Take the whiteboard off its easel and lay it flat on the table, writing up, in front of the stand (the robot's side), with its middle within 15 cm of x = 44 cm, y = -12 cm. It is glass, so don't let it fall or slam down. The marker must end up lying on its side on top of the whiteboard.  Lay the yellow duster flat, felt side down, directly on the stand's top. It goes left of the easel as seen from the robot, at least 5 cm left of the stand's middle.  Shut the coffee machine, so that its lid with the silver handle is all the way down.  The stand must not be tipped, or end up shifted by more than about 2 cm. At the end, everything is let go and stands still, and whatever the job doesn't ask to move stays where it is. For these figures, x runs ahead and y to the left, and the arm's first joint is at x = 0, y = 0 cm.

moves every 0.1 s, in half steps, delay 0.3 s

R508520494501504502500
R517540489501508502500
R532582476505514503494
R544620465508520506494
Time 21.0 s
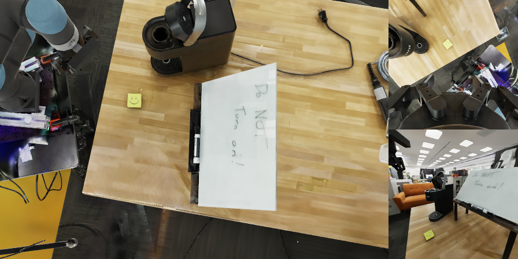C580 R422777348499600500436499423085

R557652456511526507490
R565674450512530508490
R570688446513534510492
R571696445513534510492
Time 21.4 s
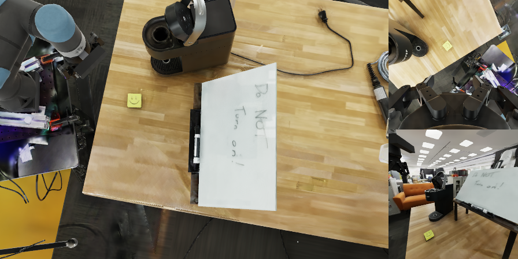C580 R426784345499600501432500427082

R571700445513536510492
R571700445513536510492
R570702446513536510492
R568702444513536510492
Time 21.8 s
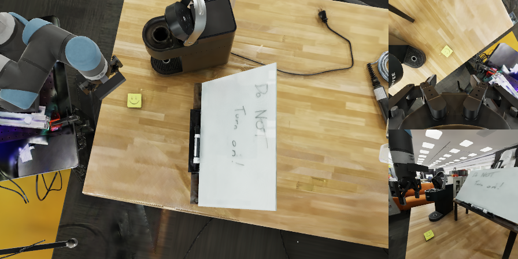C580 R435805339496600506423501436073

R567696446513534510492
R564690448513534510492
R553660457511528509494
R544630465509522508495
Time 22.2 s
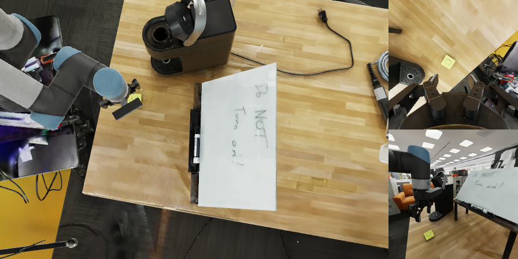C580 R445832331494599513413501450064

R529588478507516505500
R517554486505510503500
R508530494501506502500
R503516497
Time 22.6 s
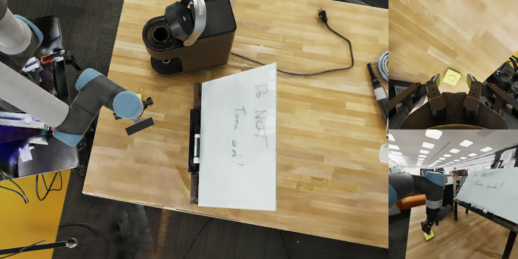C580 R452850326492598518408500460058

R500508500
R500504500
R497504500
hold
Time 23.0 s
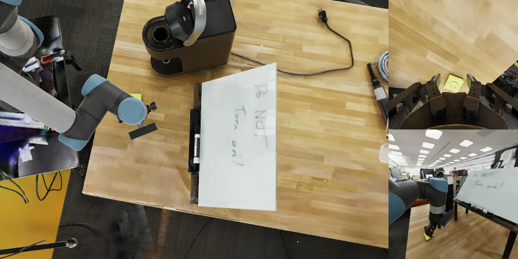C580 R453853325492598519408500462058

hold
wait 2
R497522503501500502481
R497544503503500500481
R497566505503500500468
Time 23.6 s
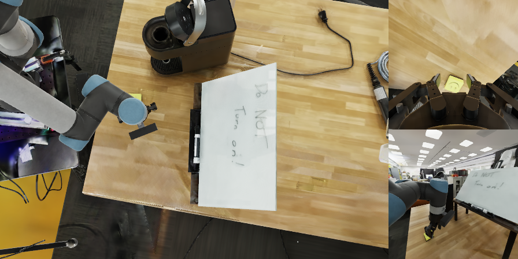C580 R453854325492598519407500462058

R495580510503500500468
R488570529500500500482
R479554547500500500487
R473534567
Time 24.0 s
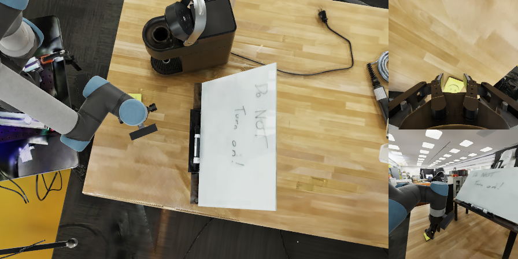C580 R452859325492598519407500462039

R468520583
R463510592
R462504598
R464500591
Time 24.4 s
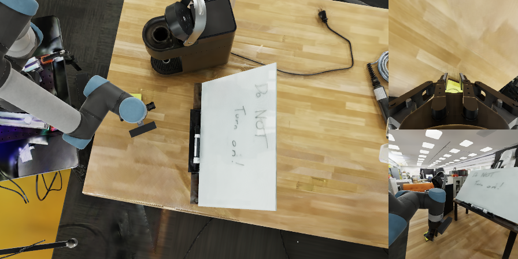C580 R450865330492598519407500462026

R468496585
R477496562
R485496541
R494496524
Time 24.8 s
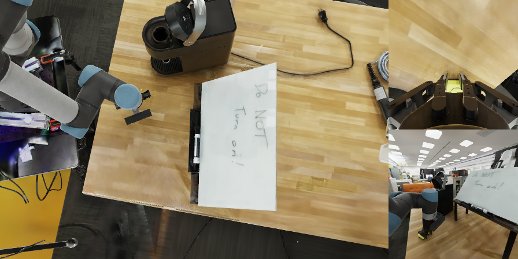C580 R446866341491598519407499462026

R499496511
R502496506
R503496503
R503496500
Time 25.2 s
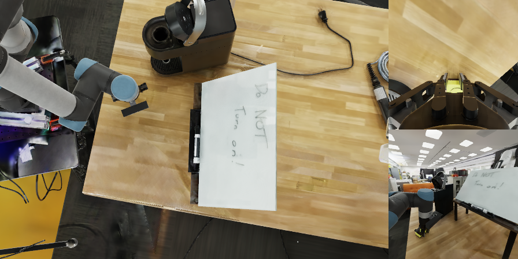C580 R443866346491598519407499462026

hold
hold
hold
hold
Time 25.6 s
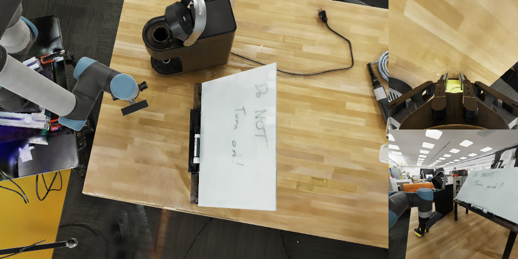C580 R443866347492598519407500462026

hold
R502478496
R503454492
R506402495499488498500
R507358499499478496500
R506318508496460493491
R506292516495448491491
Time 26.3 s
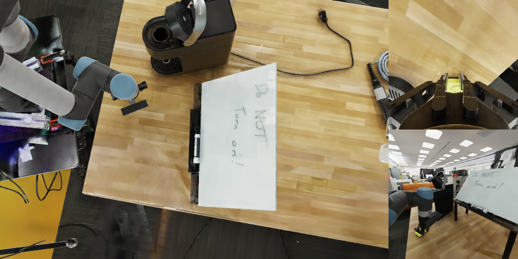C580 R443863347492598519408500462026

R507276523494438490485
R505268527495432488486
R507266533494430487488
R510264536494428487489
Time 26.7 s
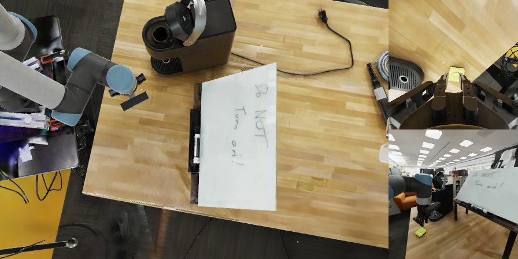C580 R444844347492598517414501450022

R524268543494428487491
R534272550492428488491
R555280561492430488494
R570288569492434488495
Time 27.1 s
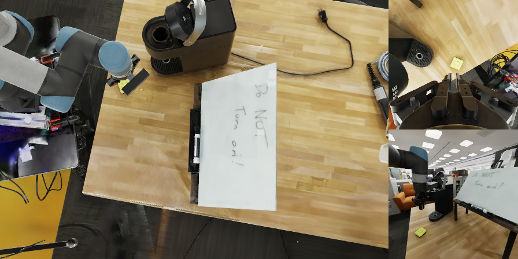C580 R446813352492599512434504425007

R590302581494436490500
R605314589494440490500
R619330596495442491500
R630342600495446491500
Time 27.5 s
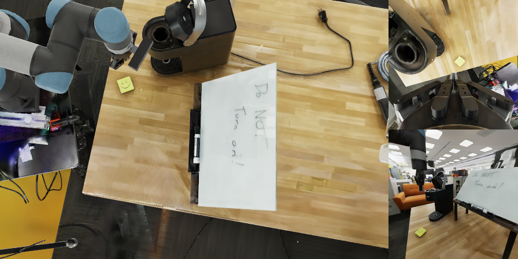C580 R452790358494599508455505411002

R644362598495446491500
R657378598495448491499
R672406590495448491499
R682428584496450493499
